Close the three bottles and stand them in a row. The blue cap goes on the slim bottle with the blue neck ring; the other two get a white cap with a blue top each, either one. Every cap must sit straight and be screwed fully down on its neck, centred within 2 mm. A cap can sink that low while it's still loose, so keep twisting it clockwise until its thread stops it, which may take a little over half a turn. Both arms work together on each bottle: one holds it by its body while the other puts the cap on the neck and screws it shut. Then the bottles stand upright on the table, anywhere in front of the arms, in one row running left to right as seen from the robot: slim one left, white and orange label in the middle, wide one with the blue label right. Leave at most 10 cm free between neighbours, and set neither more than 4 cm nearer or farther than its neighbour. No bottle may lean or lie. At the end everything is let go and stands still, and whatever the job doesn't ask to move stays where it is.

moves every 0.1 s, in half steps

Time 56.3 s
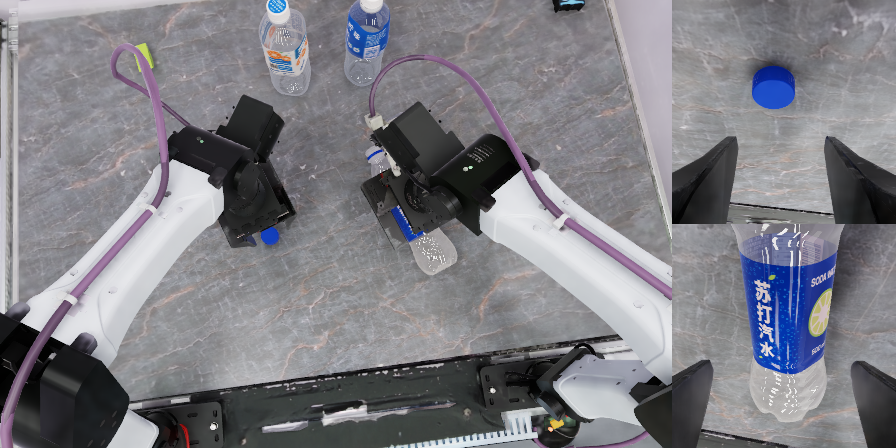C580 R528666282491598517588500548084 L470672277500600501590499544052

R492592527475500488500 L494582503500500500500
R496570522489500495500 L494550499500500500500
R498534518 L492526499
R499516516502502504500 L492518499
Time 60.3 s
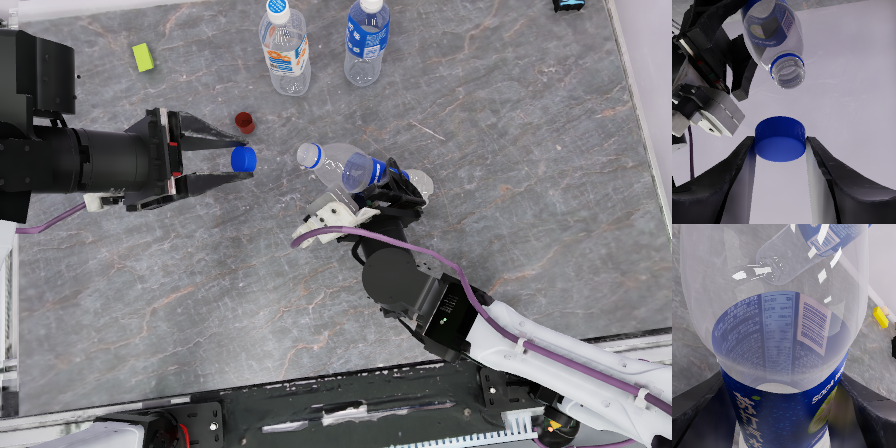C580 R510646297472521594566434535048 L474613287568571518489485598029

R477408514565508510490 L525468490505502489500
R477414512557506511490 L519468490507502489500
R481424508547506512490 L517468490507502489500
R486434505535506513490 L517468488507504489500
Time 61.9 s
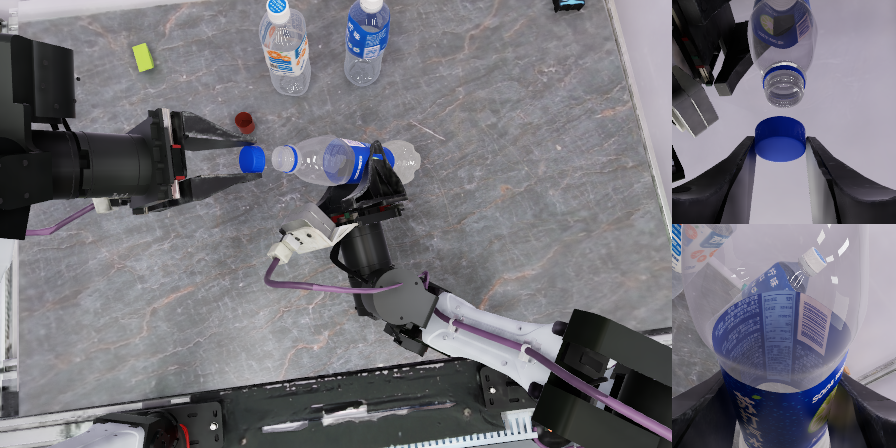C580 R503635300474487596567427508048 L478608285572566520489482598029

L500506502
L498506502
L500508504
L501508508
L505516512500498502490
L509522515
L517528514500498500504
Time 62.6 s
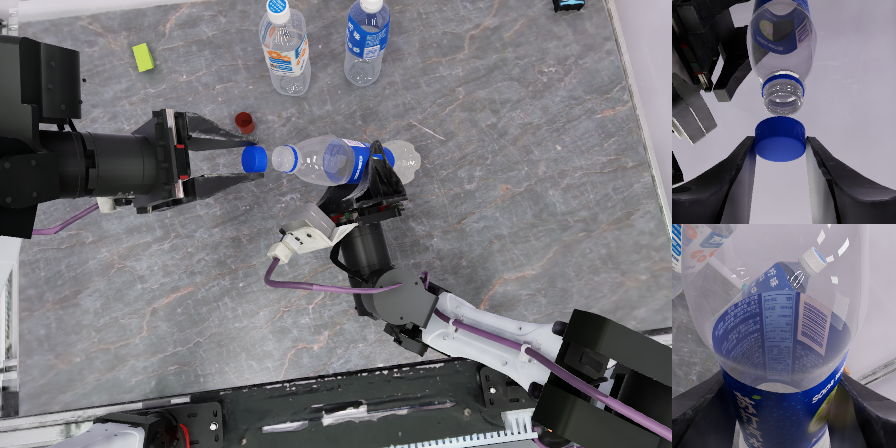C580 R503635300474487596568427508048 L478610286572566519489483598029

L524528516
L524526516
L523522514
L519518514
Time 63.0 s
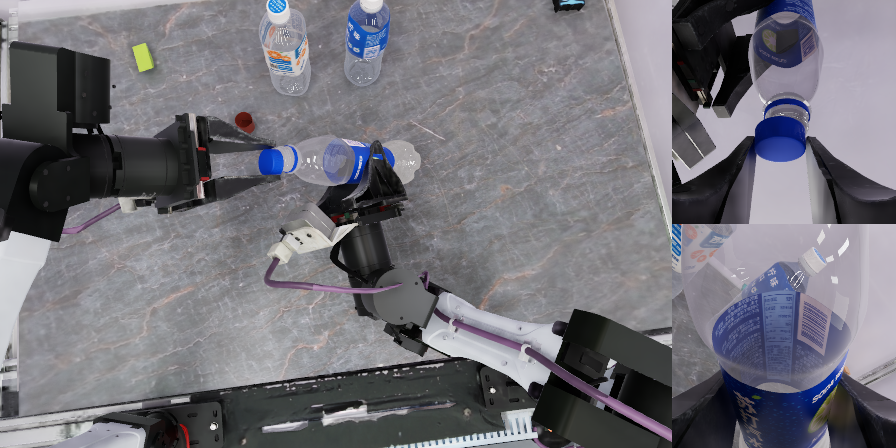C580 R503635300474487596568427508048 L482614286573566518490484598029

L519518514
R498496500 L519516510
R498496500 L518516504499498506500
R498496500 L514512503
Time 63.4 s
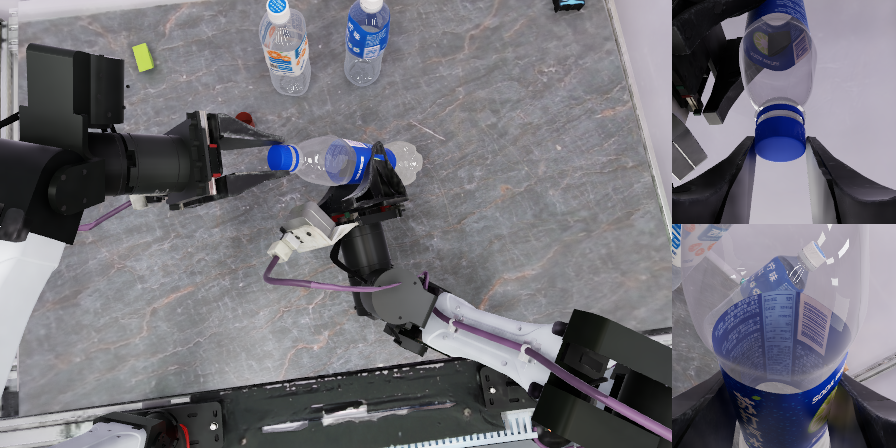C580 R504636300476488596567426508048 L484615288573565520488482598029

R496496500 L512512501
R494494501 L512514501515516509500
R494494499 L512514499531530513500
R494496499 L512514501556554521500
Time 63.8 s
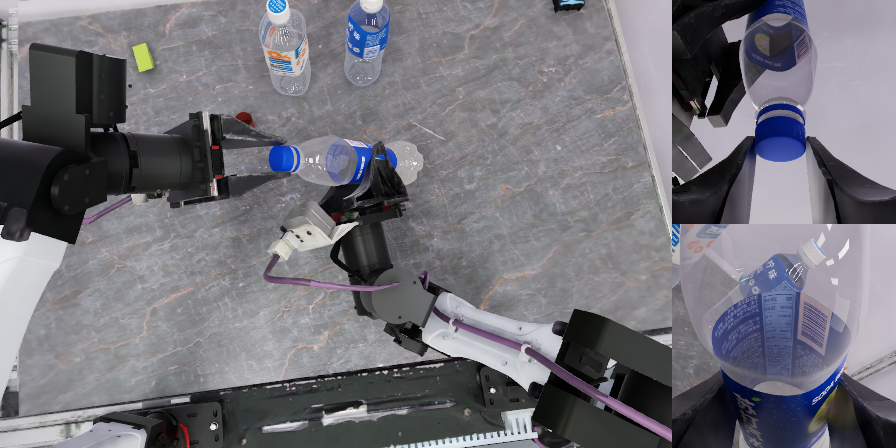C580 R505636300476489596567426508048 L484615288573565521494476597029

R494494499 L512514503577572527500
R494492499 L512512505587580530500
R492492497 L510510503587582530500
R489492495502494502490 L508510501564560522500
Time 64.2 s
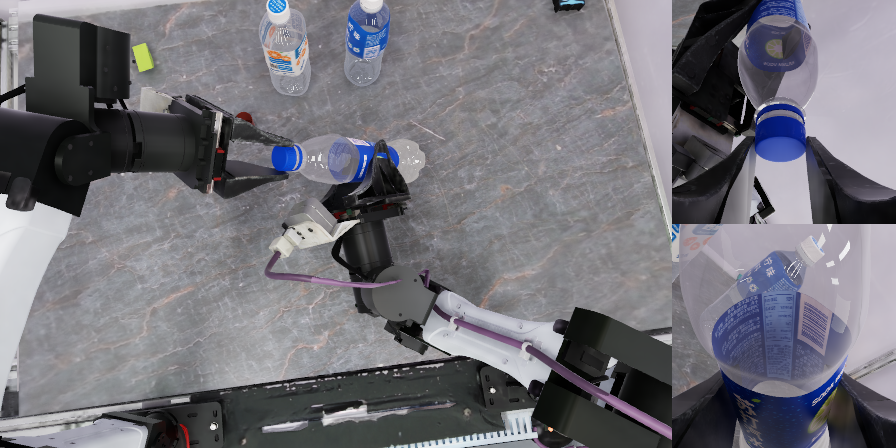C580 R505636301477489597567426507048 L484616289573566520528445579029

R489492495 L508512499542540516500
R489494495 L506510497523522510500
R491494495 L508510499513512507500
R494494497 L508508499507508507500
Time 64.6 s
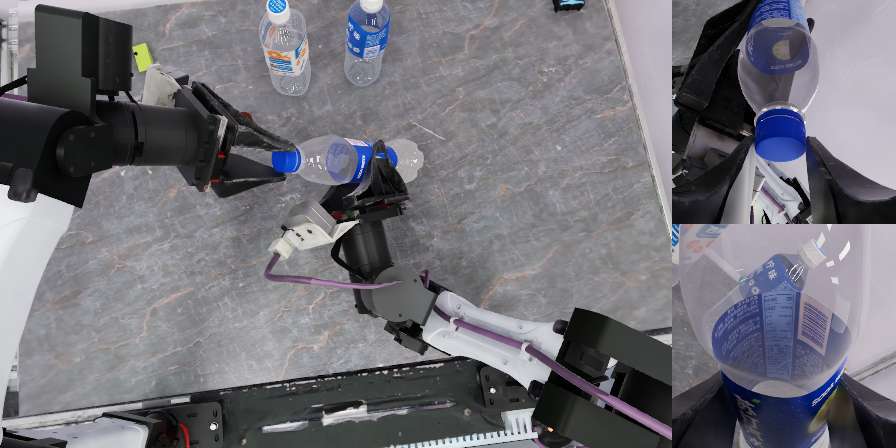C580 R505636301476489596566426508048 L484616288573566520538437568029

R494494497 L508508501505506506500
R496494496 L508508501503504506500
R496494496 L508508501
R496494496 L506508501498500502490
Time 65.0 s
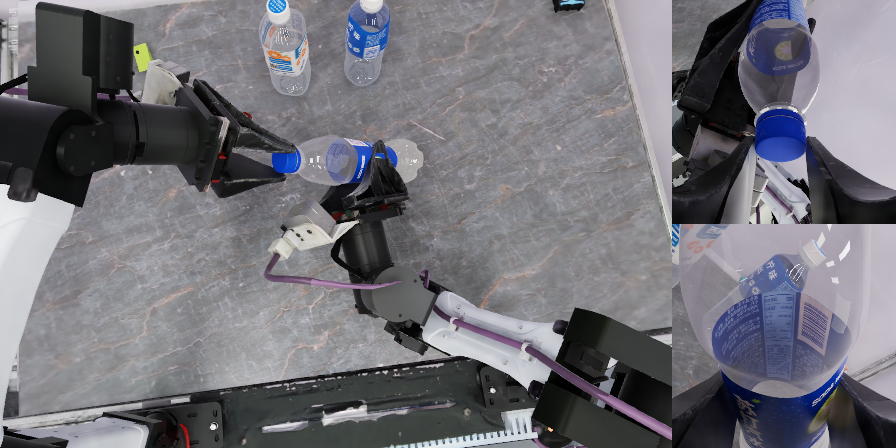C580 R505636301476489596566426508048 L484616288572566520541436565029

R496494496 L506506501
R496494496 L506506503498500500504
R496494496 L506508503
R496496496 L506506501
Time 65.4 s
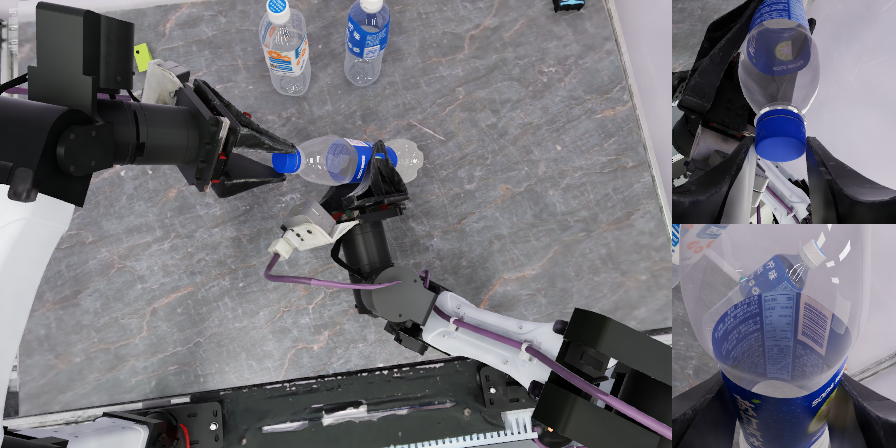C580 R505636301476489596567426508048 L484616288572566520541436565029

R496496498 L506506501
R496496498 L506506503
R496496498 L506506503
R496496498 L504504502521522508500
R496496498 L500502502545544514500
R496496498 L498500502554552517500
L494500501554550517500
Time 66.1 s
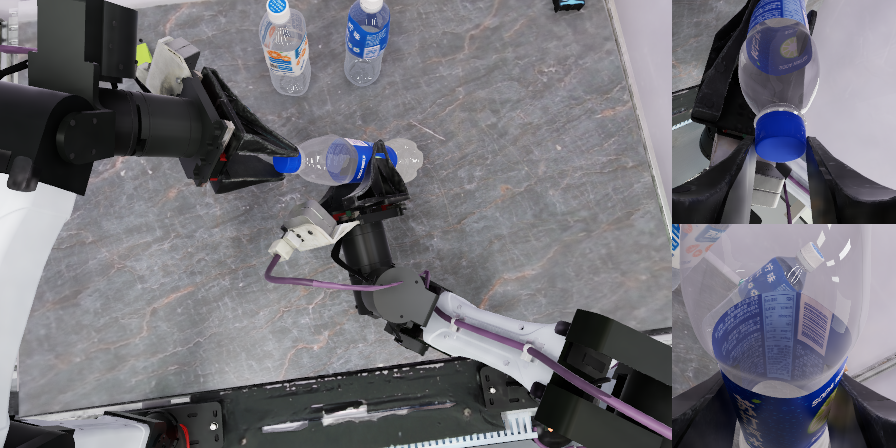C580 R504635301475488596567426508048 L484616288572567519554429545029

L492502501550544516500
L492502503549542514500
R500504502 L495502507547540514500
R504504504 L497504508547540514500
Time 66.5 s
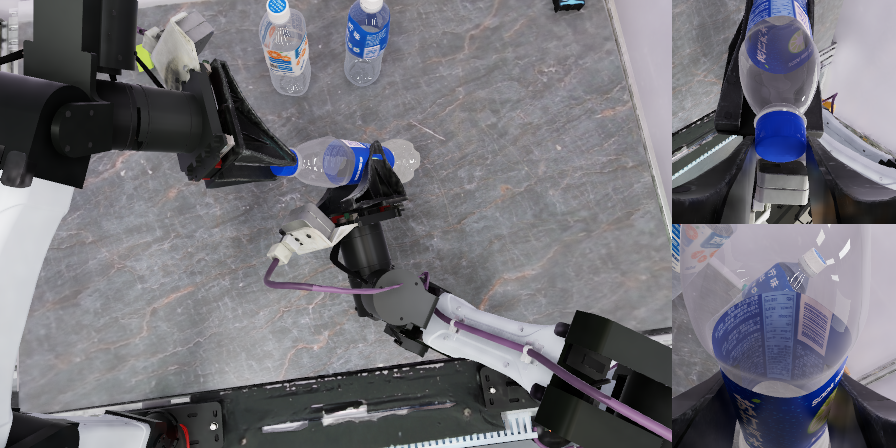C580 R503635300474487596567427509048 L484615288572567518565426517029

R504504504 L499504508547540514500
R504504504 L499504510547540512500
R506504503 L499504510547540512500
R506504503 L499504510547542512500
